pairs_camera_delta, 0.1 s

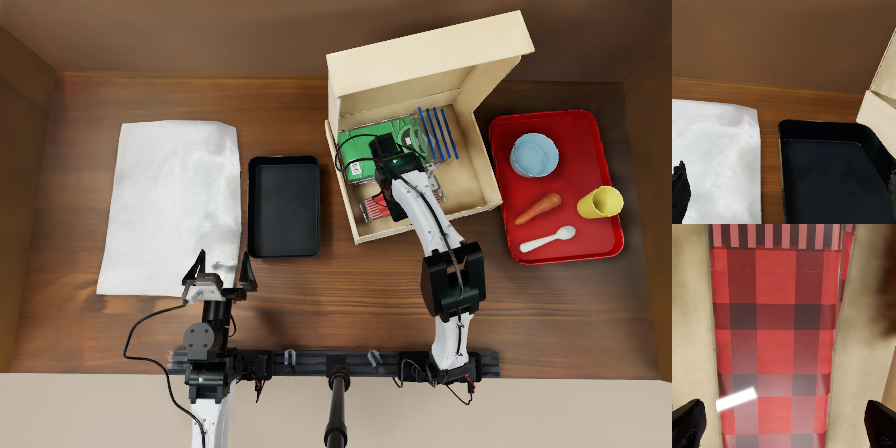R 157 -63 1026, 19 16 97, 35 91 -22, 77. L -241 72 874, 5 -96 26, 99 2 -12, 95. Camera 1056, 0 -18 -98

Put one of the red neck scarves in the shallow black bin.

R: position x=+6 y=-2 z=+7 rotation rx=+0.9 ry=-0.3 rz=+0.0 grip=+1 | L: position x=+0 y=+0 z=+0 rotation rx=+0.1 ry=+0.0 rz=+0.0
